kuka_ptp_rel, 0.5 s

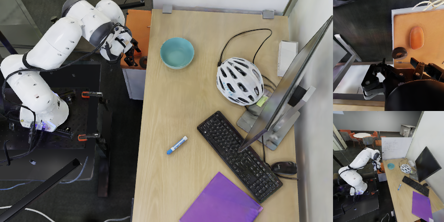R joints 40 62 10 -107 -98 148 145, 372 395 -145, 44 -11 -89, 17 99 -4, 88. Camera 518 -564 1619, 0 34 -94, 100 -1 0

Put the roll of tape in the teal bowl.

PTP_REL {A1 0.13, A2 0.29, A3 -0.09, A4 0.35, A5 0.02, A6 -0.12, A7 0.22}
